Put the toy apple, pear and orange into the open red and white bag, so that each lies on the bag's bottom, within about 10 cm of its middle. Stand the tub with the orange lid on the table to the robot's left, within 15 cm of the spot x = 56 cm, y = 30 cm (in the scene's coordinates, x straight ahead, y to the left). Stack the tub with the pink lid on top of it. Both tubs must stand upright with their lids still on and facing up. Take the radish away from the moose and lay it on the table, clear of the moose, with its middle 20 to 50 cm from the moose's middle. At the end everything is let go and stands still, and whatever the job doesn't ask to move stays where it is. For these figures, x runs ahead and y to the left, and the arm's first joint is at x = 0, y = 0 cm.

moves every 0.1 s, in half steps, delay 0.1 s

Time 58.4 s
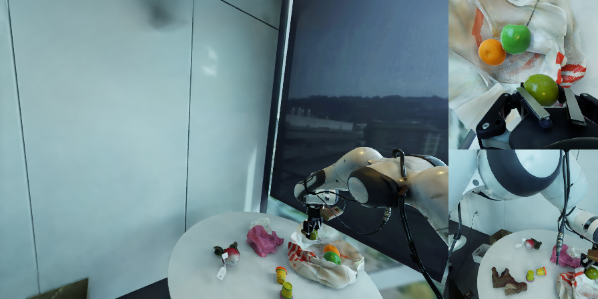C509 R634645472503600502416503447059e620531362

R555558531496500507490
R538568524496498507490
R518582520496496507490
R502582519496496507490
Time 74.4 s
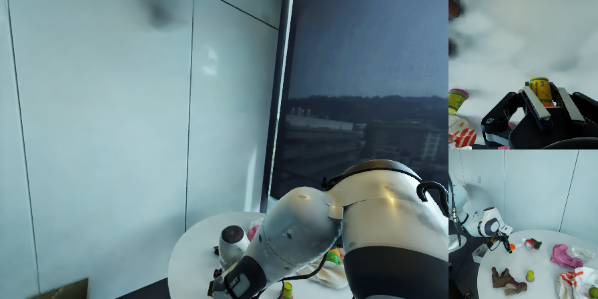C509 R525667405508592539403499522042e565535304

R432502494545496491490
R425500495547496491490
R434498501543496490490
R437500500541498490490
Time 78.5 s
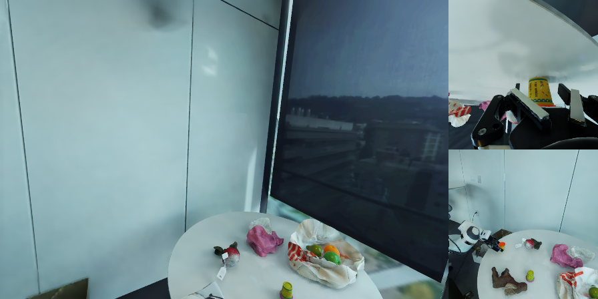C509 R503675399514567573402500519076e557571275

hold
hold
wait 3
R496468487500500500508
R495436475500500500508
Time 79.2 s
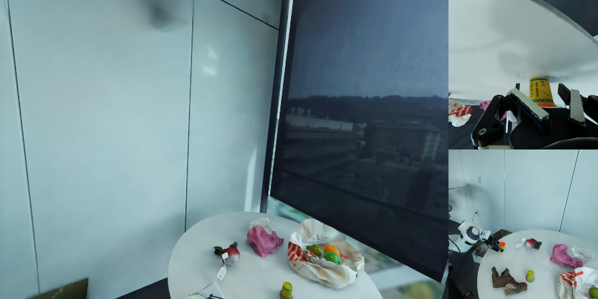C509 R503675399514567573402500519077e557570274

R504414470494500501511
R516404471487502502505
R546422485471502504500
R569440502458502506500
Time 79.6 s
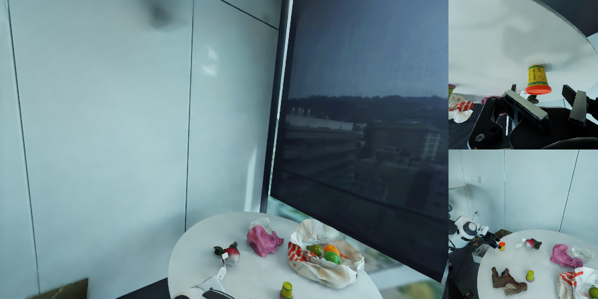C509 R503665395513568572402499519089e558562272

R587458515447502510500
R587470522442500517500
R581476522438500522500
R577476522438500524500
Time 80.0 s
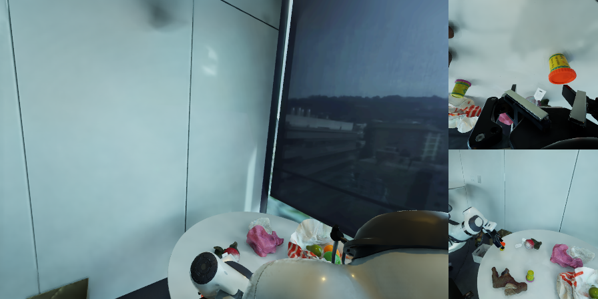C509 R517660397515582555403503522089e562542283

R573476521440500525500
R573478521442500525500
R578484520442502523500
R582490520443502521500
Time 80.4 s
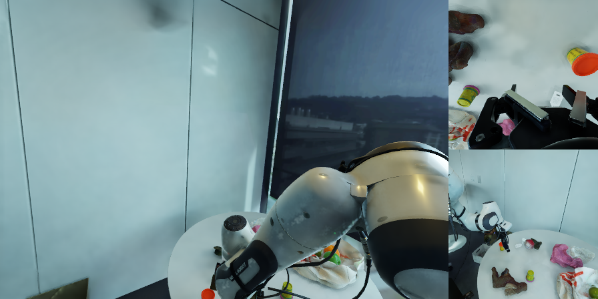C509 R529658401508596528402501522089e572524305

R583494523443502519500
R585498525443504519500
R582500531445504520500
R578504536445504518500
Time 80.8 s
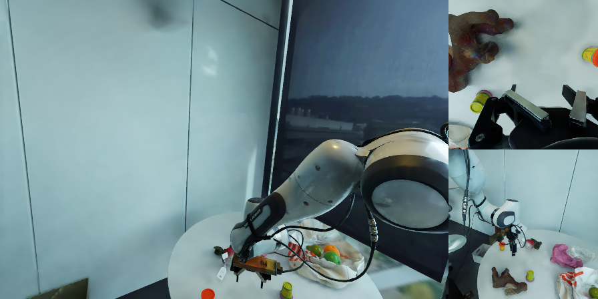C509 R542657402501600503403501522089e583516320

R576508540445504518500
R575512542445506518500
R575520546447506518500
R576530550448506516500
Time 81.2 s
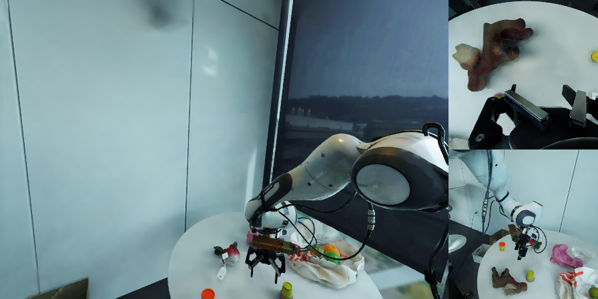C509 R557653404492595471403499523089e592517334

R575540552446506514500
R575548554446506514500
R569554555448506514500
R559558551454506513500
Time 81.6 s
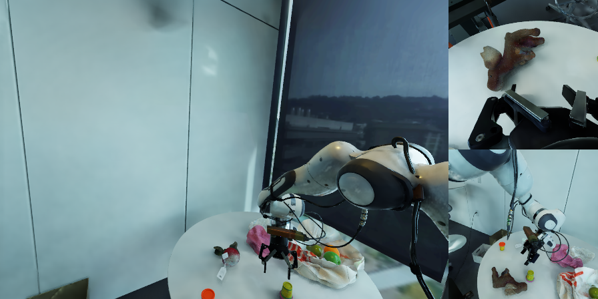C509 R569652407487585449403500525089e597523346

R548558546461504511500
R525552538474502507500
R518548534478502506500
R513544529480502506500
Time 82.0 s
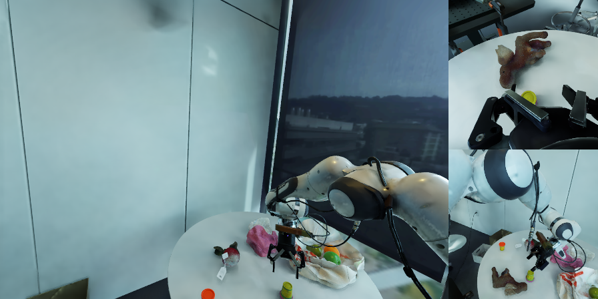C509 R579655411481571433404500527089e603538360

R513540525482502507500
R517542526483504505500
R518542524485504505500
R516542522485506505500
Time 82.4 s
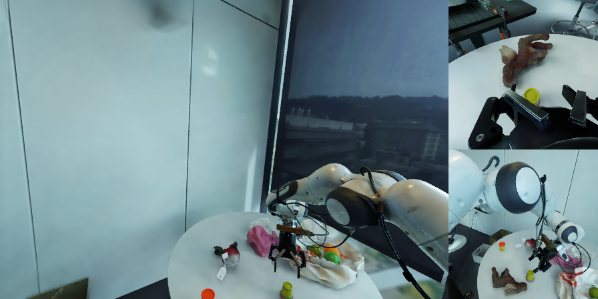C509 R582656413481566427403500526089e606545364

R516542520487506505500
R515542519487506504500
R509540516489504504500
R503538515491504502500
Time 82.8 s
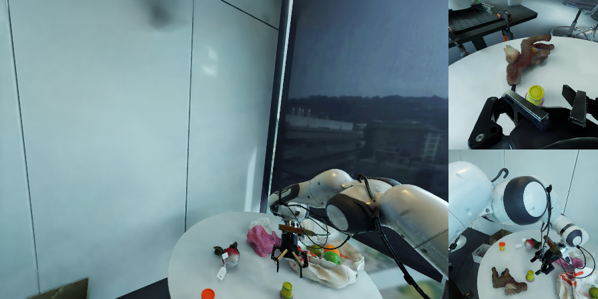C509 R585657414480561424403500526089e609551367

R498536512494504501500
R496534509496506501500
R495534507496506501500
R497532505496506501500
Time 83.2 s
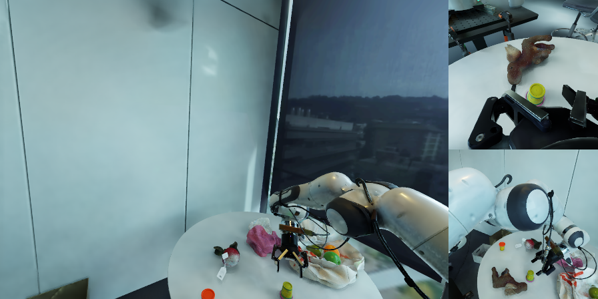C509 R585657415479560423403500525089e610555369

R499532506496506499500
R501526504
R499516504
R500506502
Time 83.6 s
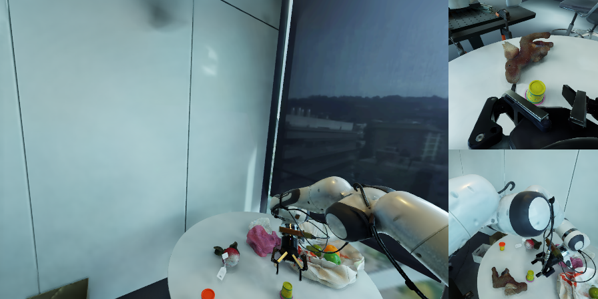C509 R585661415477558422404500528089e611558370

R498496502
R500492502
R500494500
R502496498
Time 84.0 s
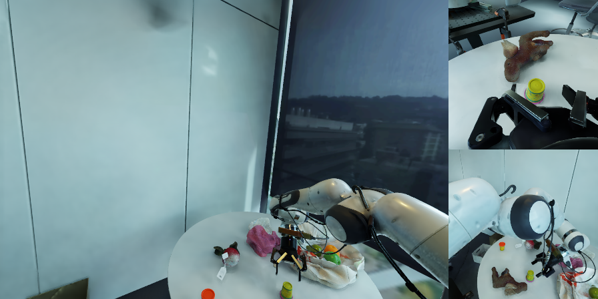C509 R584662416477558422404500528089e611560370

R503498496
R501498496
R501498496
R501498494
R501498496
R498516489500500500490
R497536483500500500490
R496548481500500500486
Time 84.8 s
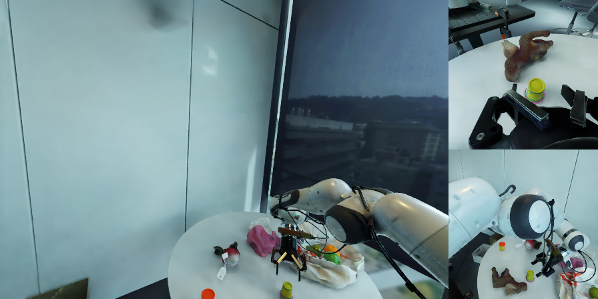C509 R585662416478558422404501528082e611560370

R495556483502500500494
R496556489504500503491
R497550493
R498542498505498503500
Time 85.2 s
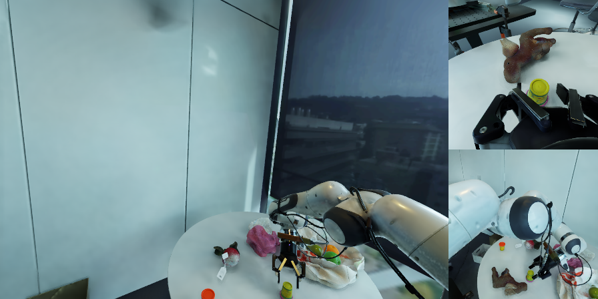C509 R584667412478557421404502528069e609561370

R498534500505498503500
R498528502505498503500
R495526503505498505500
R497522504505498505500
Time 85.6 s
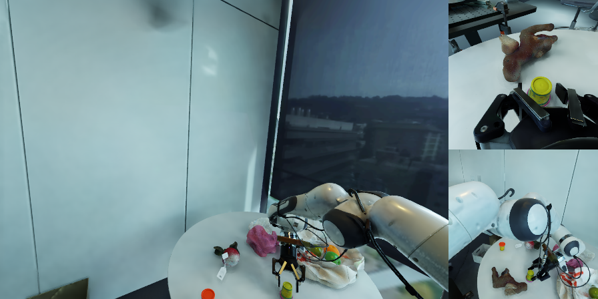C509 R584669412478557421404503528068e609562370

R497522504505500505500
R499520504505500505460
R499520504505500505460
R499518504505498505460
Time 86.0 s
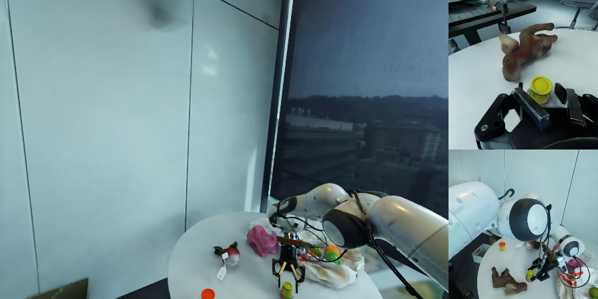C509 R584670411478557421404503528060e609563370

R499518506505498505460
R497514504504498503460
R497514504504500503460
R497514504504500503460
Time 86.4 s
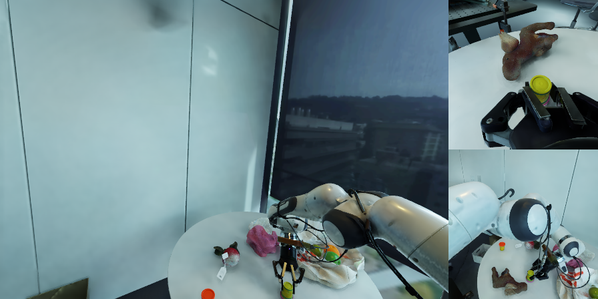C509 R584671412478558421404501528042e609563370

R497514504504500503460
R497514504
R497514504
R497514504
R497514504
R497474504
R497434504
R498434502
R498440500
